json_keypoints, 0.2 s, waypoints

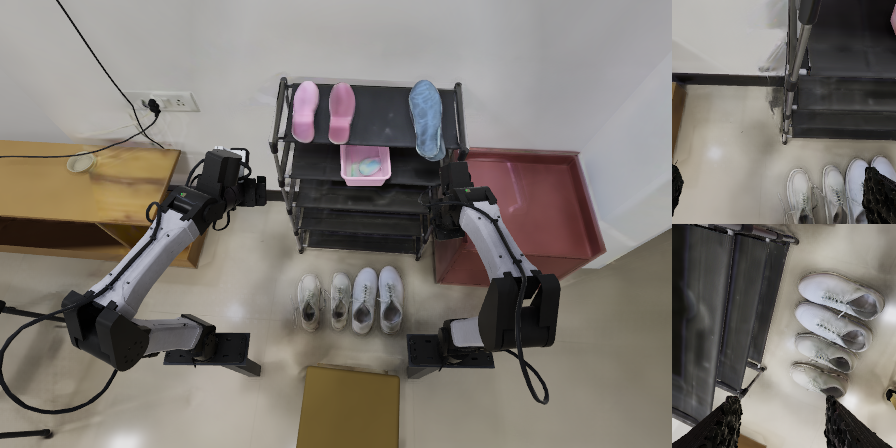R 300 -293 276, 29 -2 -96, -94 -16 -29, 43. L 352 201 388, 70 -6 -71, -6 -100 2, 90. Camera -143 -46 1118, 47 3 -88, 1 -100 -2
{"right": {"points": [265.0, -290.5, 390.4, 329.9, -287.4, 284.8, 270.5, -297.7, 266.7]}, "left": {"points": [268.5, 208.0, 473.1, 348.8, 146.5, 388.4, 355.9, 256.0, 386.7]}}

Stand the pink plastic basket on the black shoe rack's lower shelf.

{"right": {"points": [262.8, -292.0, 394.9, 334.3, -286.7, 293.4, 275.4, -298.4, 271.5]}, "left": {"points": [268.6, 207.9, 473.2, 348.8, 146.7, 388.2, 355.8, 256.1, 386.7]}}
